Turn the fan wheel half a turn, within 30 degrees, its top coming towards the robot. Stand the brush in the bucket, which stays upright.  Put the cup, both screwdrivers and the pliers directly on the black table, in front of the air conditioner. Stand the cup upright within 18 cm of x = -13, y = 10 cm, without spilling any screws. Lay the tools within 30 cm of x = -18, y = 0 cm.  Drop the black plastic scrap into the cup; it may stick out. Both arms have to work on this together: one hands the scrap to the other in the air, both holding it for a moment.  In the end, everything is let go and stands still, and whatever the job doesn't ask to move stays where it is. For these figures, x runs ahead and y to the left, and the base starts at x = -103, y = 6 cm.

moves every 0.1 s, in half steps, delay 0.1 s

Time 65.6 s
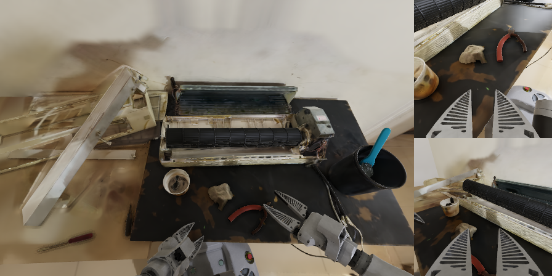C560 R562660274437545564571499571058e640609140 L491686251542579545562511423047e411604147 E500530

L355502496496508516500
L353502497496508516500
L352504499497506514500
L353504497497506514500
L354504493496506516500
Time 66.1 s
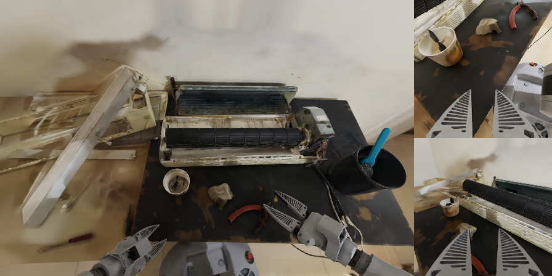C560 R562660274437545564571499571058e640609140 L456688249536585539555515418047e401587142 E500530

L358502494496506516500
L359502496497508514500
L357500496497508514500e496488499
L357500496497506514500e499494504
L367508490495506511500
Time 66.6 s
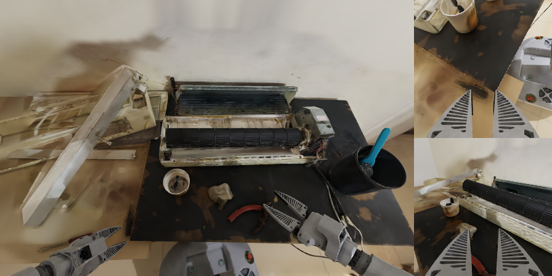C560 R562660274437545564571499571058e640609140 L420688247527590534547518414047e399579141 E500530

L368504494495508511500
L367498500497508514500
L382496504497506512500
L397496503498506510500
L427494506501504506500
